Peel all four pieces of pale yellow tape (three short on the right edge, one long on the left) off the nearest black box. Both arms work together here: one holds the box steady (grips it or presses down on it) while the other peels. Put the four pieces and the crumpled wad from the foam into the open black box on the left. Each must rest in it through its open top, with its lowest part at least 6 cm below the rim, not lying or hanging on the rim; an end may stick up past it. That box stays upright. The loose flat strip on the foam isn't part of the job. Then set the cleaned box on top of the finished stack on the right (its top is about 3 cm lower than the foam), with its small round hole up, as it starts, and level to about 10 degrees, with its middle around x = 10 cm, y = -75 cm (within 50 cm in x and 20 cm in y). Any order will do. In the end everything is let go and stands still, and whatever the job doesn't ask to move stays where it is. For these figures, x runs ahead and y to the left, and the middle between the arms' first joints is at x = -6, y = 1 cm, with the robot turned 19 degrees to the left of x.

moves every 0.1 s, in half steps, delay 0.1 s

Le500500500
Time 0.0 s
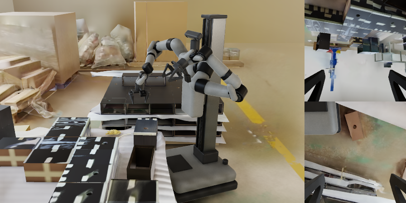C520 R477675726499600499406499467089e508587795 L518602627425561476532502405089e615619620

L496498499502500501500e498500499
L492496497506498502500e495502496
L488494493508496503500e492502493
L483486489511494506500e488502491
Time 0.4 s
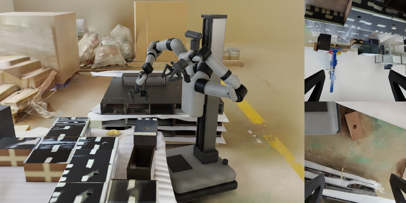C520 R477675726499600499406499467089e508587795 L516603627425562477533505406089e615619620

L479484486512492507500e486502491
L478482484514492507500e484502490
L475480480516492508500e481502487
L471480479519490507500e479500486
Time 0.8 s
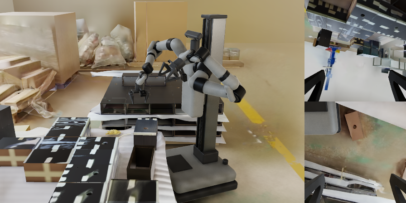C520 R477675726499600499406499467089e508587795 L512601625424563481536516408089e612619617

L470476478519488507500e476498485
L468474478521488508500e474498484
L463472478523490508500e470498483
L463472480523490506500e468496482
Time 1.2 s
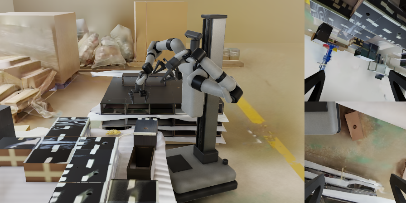C520 R477675726499600499406499467089e508587795 L505599621424563487541531414089e607619614

L460470481525488507500e468492482
L459468485526488505500e466490481
L455472488526490503500e464488481
L457470491526490503500e462486482
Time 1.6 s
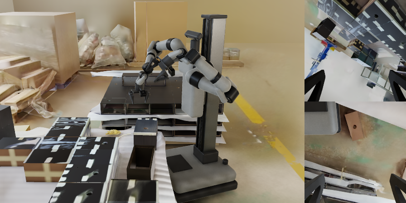C520 R477675726499600499406499467089e508587795 L496596619424565494546548425089e600617610

L455472494527490501500e462484482
L455474501527492497500e459480483
L455474507525492496500e459476483
L457474512525492496500e461474486
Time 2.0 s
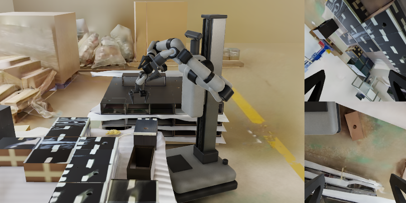C520 R477675726499600499406499467089e508587795 L486594619426568504552560439089e592613606

L457478518524492492500e462472488
L460484524523492489500e462468488
L464482529519492490500e463464491
L466486535517494487500e464462493
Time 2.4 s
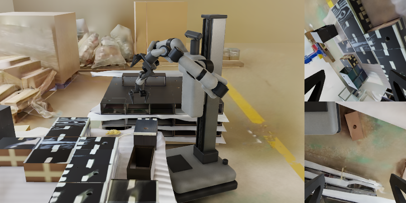C520 R477675726499600499406499467089e508587795 L477594623432573513561565454089e585608604

L470492540516494485500e463460495
L474492542514494484500e467458498
L479496546511494483500e468456499
L485502548509492480500e471456502
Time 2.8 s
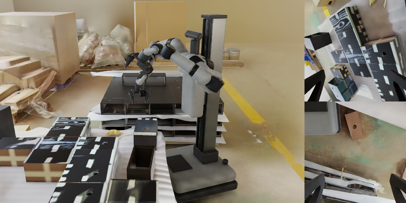C520 R477675726499600499406499467089e508587795 L471596632443580520572560465089e578600603

L491504548508492479500e473456505
L497506548503492480500e476456506
L503510546501492479500e480454508
L508514543501492479500e483454511
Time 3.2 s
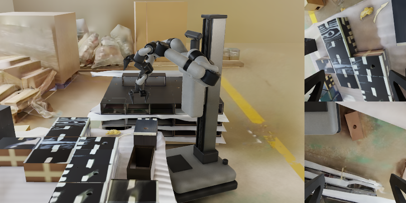C520 R477675726499600499406499467089e508587795 L470601642457587522583548473089e573591604

L512518538499492480500e487456512
L516520531495490479500e489458513
L521520531493490478500e491458514
L523518525494490483500e493460514
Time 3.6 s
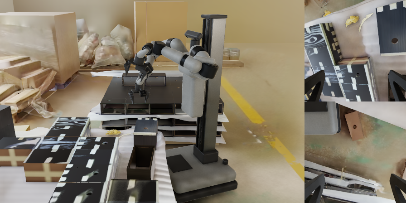C520 R477675726499600499406499467089e508587795 L474608649472594519592532478089e571583606

L525518520491488484500e497462514
L528522517491488484500e496464516
L531520515491490484500e498466516
L528518510490490486500e499470515
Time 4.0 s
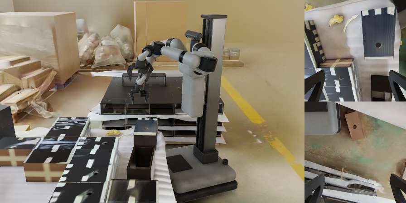C520 R477675726499600499406499467089e508587795 L480615652485598512597517485089e570576609

L527516508490490488500e499472515
L526514505491490488500e502474513
L525512503491492490500e502478511
L522508499492492493500e500480511
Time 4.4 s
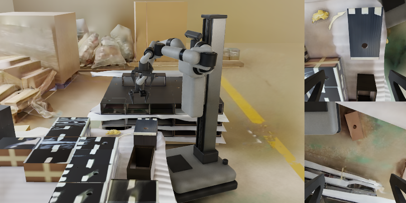C520 R477675726499600499406499467089e508587795 L487621653495600506600506492089e571571611

L518508498492494493500e501484509
L513504498493496495500e499486508
L508500501495496496500e500490506
L504498501e499494504
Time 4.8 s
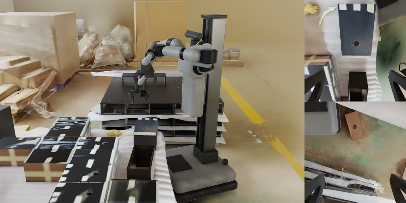C520 R477675726499600499406499467089e508587795 L491623653500600501600500496089e571568613

L499496502e499498502
L497496501
L499496502
L499496502
L499496502
hold
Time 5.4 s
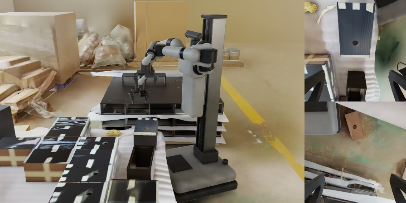C520 R477675726499600499406499467089e508588795 L491623653501600500600500497089e571568613

hold
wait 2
R519510482504486506460 L499518508500500500460
R537518462509472512460 L499538519500500500460
R556524446509464510462 L501550526502502501461
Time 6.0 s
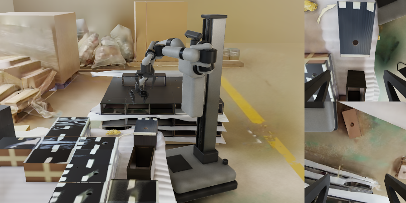C520 R478676724495600502408496461064e507588794 L491625653500600499600500498065e570568613

R548518445509464512482 L502552529502502501481e485494512
R540514449508466513500e461498437 L502550524e484490514
R539518450510466514500e459498426 L496540522
R534516448509466516500 L490536522
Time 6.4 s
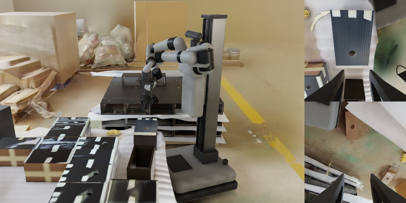C520 R490681715488599507421495439035e500591783 L492636659502600500600498497035e567569615

R535516445508464518500 L500550523
R542520449509466516500 L499552525e475510506
R544520448510464514500 L499550525502502501500e474510508
R543520447510464514500 L498544523
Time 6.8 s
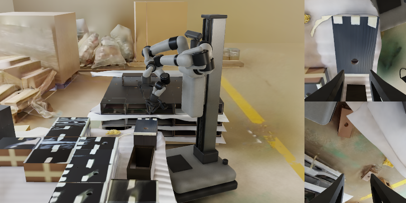C520 R498685705475596509438491422035e493593766 L492645663501600500600499496035e562571615

R542520449510466514500 L496542524
R544520448510466514500 L502554524
R544520448510464514500 L502554524
R544520448510464514500 L498550523
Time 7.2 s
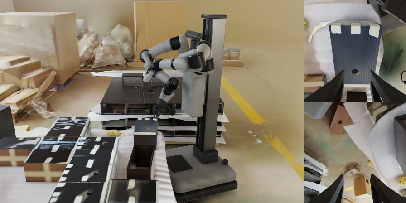C520 R507690696464593509460493409035e490596745 L492653668500600500600500496035e556575616

R542520449510466514500 L500550523
R526510465505478508500 L501534515
R515508465504482508500 L499530515502502501500e482508508
R503514467505484508500 L496532511e482510508
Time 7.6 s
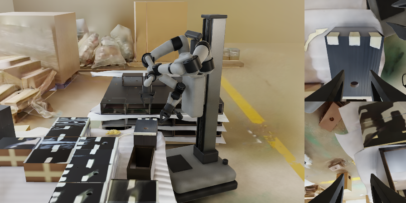C520 R514693687456590506479496402035e493598726 L492661671500600500600500496035e551580617

R510514465505482508500 L503532514
R506512472504486506500 L498522516
R499510478505490504500 L499524508
R496508482503494503500 L502522507
